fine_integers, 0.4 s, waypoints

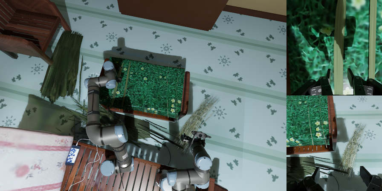R 372 -293 625, 46 1 -89, 1 -100 -1, 88. L 705 392 428, 0 0 -100, 8 -100 0, 41. Camera 238 12 1696, 30 8 -95, 24 -97 0
37237,-29330,62478,-30396,-41,-7399,8758,70479,39151,42816,31359,1306,17,4145

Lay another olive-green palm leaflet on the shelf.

37237,-29329,62480,-30396,-41,-7399,8760,70385,39042,39252,31348,1525,13,4471
